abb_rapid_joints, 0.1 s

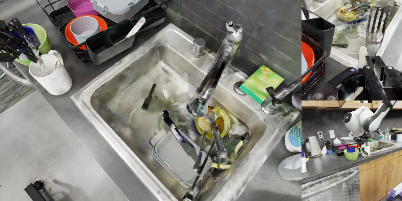R joints -4 -3 38 -136 -57 108 -50, 468 89 166, 35 -76 -55, -90 -43 2, 13. Camera 417 -356 560, 34 30 -89, 65 -76 0
MoveAbsJ [-3.7,-3.0,38.4,-136.3,-57.1,108.1,-49.8], vmax, fine, tool0;
g_MoveTo 12.9;

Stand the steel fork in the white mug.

MoveAbsJ [-3.6,0.5,38.7,-136.6,-59.4,108.2,-46.1], vmax, fine, tool0;
g_MoveTo 0.1;
